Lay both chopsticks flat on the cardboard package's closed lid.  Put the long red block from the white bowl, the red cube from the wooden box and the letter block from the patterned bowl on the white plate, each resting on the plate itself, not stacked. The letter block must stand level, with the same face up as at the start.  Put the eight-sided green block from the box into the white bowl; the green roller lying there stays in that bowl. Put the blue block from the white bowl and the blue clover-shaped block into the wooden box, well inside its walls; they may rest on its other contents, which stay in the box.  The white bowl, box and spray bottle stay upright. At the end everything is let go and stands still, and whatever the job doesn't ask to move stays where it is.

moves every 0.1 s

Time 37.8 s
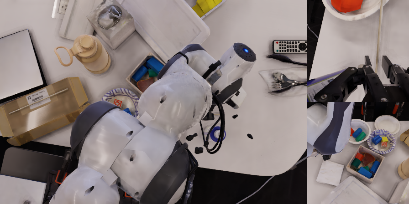C585 R537784262474586456483541590025e491638239

R503508501
R502507500
R501506500
R500504500
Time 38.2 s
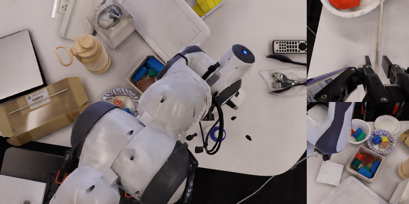C585 R538786262475587457484540590025e491639239

hold
hold
hold
hold
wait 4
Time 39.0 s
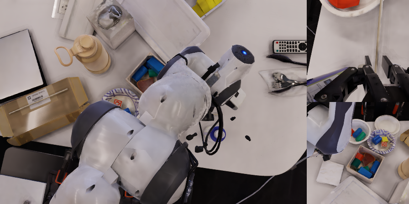C585 R538786262475587457484540590025e491639239

hold
hold
hold
R501499500
R502499499
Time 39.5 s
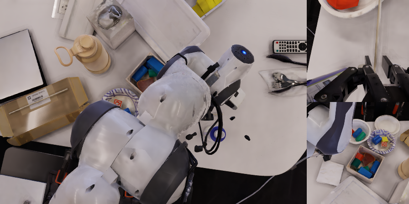C585 R537786262475587457484540590025e491639240

R502499499500500500475
R501499500500500500475
R501499500500500500478
R500499500500500500488
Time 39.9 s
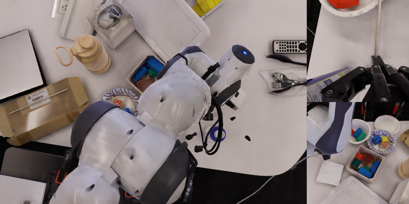C585 R538786262475587457484540590004e491639240

hold
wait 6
R496491499
R492483498
R484473499501499500497
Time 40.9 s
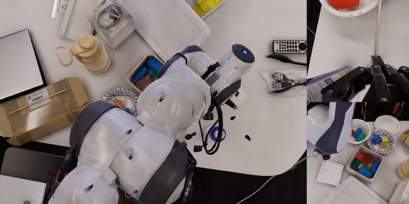C585 R538785263476587457484540590004e490638239

R476464500502498500497
R465464500503497499497
R457466500504497498497
R456473498504497497497
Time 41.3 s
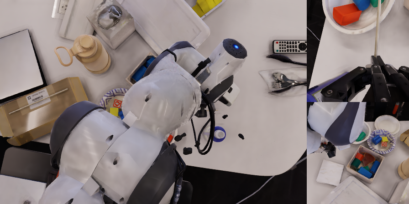C585 R530776265477588459481538591004e485628238

R452479496504497496497
R449485496505498496497
R449488496505498496497
R447490496506498497497
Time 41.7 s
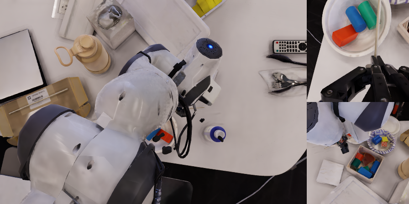C585 R517773266482591462479535591004e477619237

R446492496506498497497
R445493495506498497497
R459493495505499498497
R459493495505499498497
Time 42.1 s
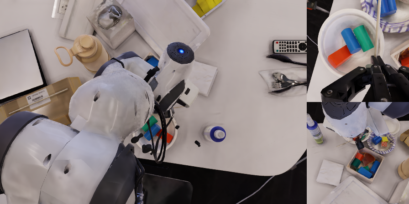C585 R503772265485593465476531592004e470613235

R458494496505499498497
R452495497506499498497
R460495497504499498497
R458495497505499498497
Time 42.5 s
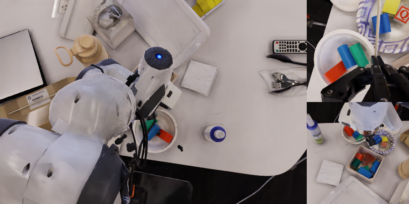C585 R492772265488594469475527593004e465610234

R457494497505499498497
R452495498506498498497
R461495497505499498497
R459494497505499498497
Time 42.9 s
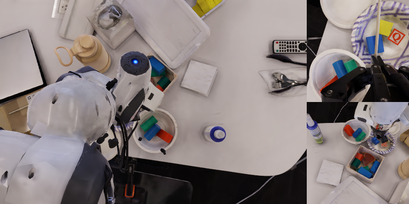C585 R481772264490595472473524593004e461607233

R457494498505498498497
R452494498506498498497
R461495498505499498497
R459495498505499498497
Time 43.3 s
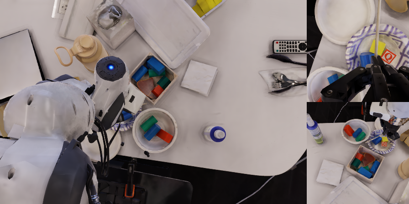C585 R468772264492597476471521593004e455605232

R458495498505498498497
R453495498506498498497
R462495498505499499497
R460495497505498499497
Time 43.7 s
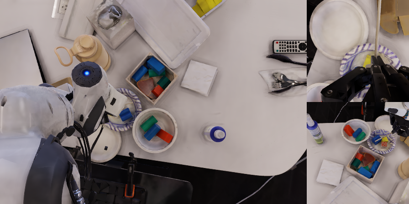C585 R457772264495598480468517593004e449604231

R458494498505498499497
R453494498506498499497
R461495498505499499497
R459495498505498499497
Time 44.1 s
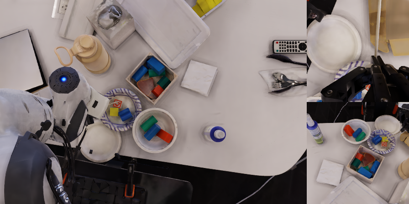C585 R445772264496599484466514593004e444604230

R458495498505498499497
R453496499506498499497
R462496498505499499497
R460497497505498499497
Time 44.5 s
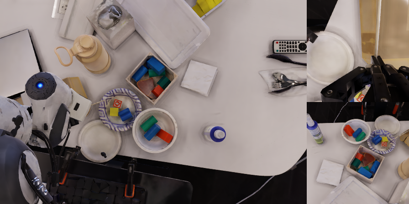C585 R434772264498599489463510592004e437604229

R458499497505498499497
R453501498506498499497
R462501498505499500497
R461506497505498500497
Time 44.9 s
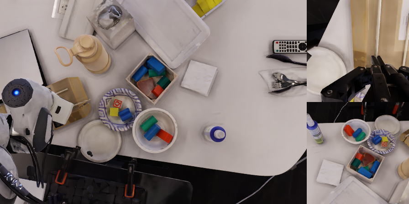C585 R423771264499600493461506592004e430604227

R464510498505498499497
R465512498504499499497
R472512499503499499497
R475514501503499500497
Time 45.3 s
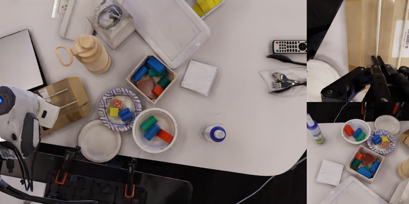C585 R413772262500600497458503591004e424605226

R480515503503500500497
R483515504503500500497
R483515503
R484515502
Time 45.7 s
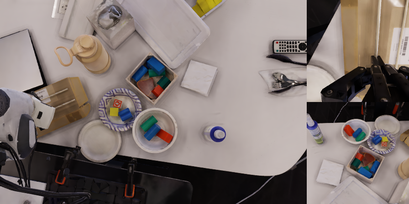C585 R410775262501600499458501591004e420608227

R486515501
R487515501
R489513501
R490513501
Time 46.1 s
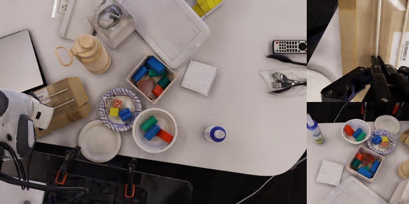C585 R408777262501600499457501590004e419610228

R490513501
R490511501
R491509501
R491507501
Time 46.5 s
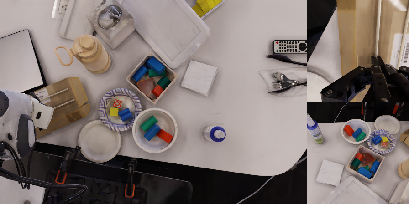C585 R408779263501600499457501590004e418612229

R492506501
R492505501
R492505500
R493505500
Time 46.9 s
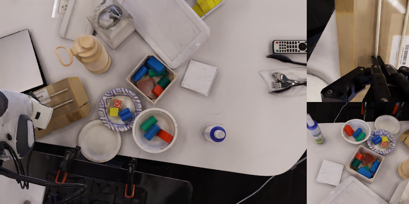C585 R407780263500600499458501591004e418612229

R495504500
R498502501
hold
hold
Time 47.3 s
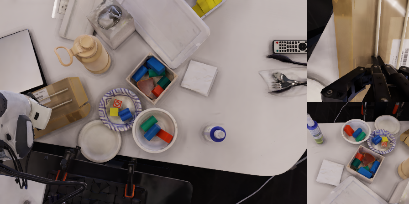C585 R406781263500600500458500591004e417614230

hold
hold
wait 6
R500499499500499500540
R500499499500499500540
